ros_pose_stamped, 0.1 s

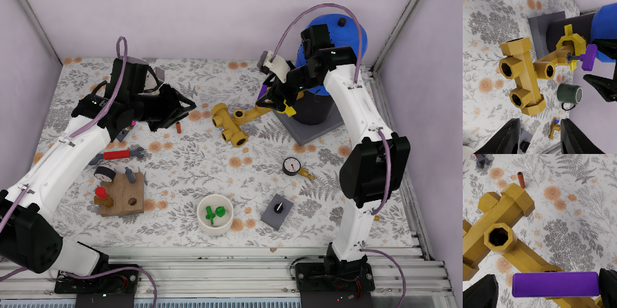R 426 -120 245, 23 65 -72, 94 -34 0, 67. L 346 77 279, 45 -67 -59, 11 -61 78, 30. Camera -161 4 956, 49 -4 -87, -1 -100 4
right_pose: {position: {x: 0.4263, y: -0.1197, z: 0.2447}, orientation: {x: -0.760, y: -0.532, z: -0.305, w: 0.215}}
right_gripper: {position: 0.0671}
left_pose: {position: {x: 0.3455, y: 0.0771, z: 0.2795}, orientation: {x: 0.880, y: 0.149, z: 0.183, w: 0.413}}
left_gripper: {position: 0.0297}

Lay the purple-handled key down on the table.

right_pose: {position: {x: 0.4239, y: -0.1364, z: 0.2635}, orientation: {x: -0.770, y: -0.517, z: -0.311, w: 0.207}}
right_gripper: {position: 0.0685}
left_pose: {position: {x: 0.3453, y: 0.0769, z: 0.2797}, orientation: {x: 0.880, y: 0.148, z: 0.182, w: 0.413}}
left_gripper: {position: 0.0305}
